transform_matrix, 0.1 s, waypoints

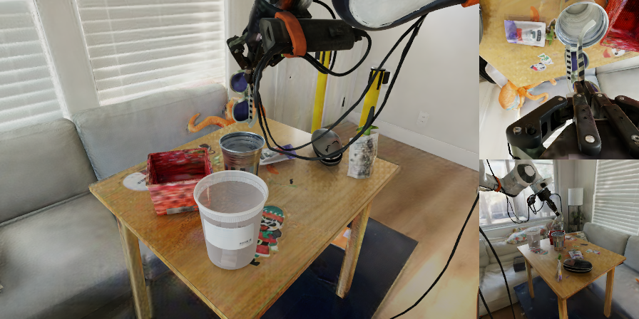R 646 92 266, 46 -26 -85, 51 86 2, 8. Camera 328 590 435, 49 -70 -52, -82 -57 0
matrix: -0.722 0.514 0.462 0.646 0.444 0.857 -0.260 0.092 -0.530 0.018 -0.848 0.266; gripper: 0.008

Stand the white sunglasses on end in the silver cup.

matrix: -0.720 0.491 0.491 0.652 0.409 0.871 -0.271 0.100 -0.561 0.006 -0.828 0.257; gripper: 0.000
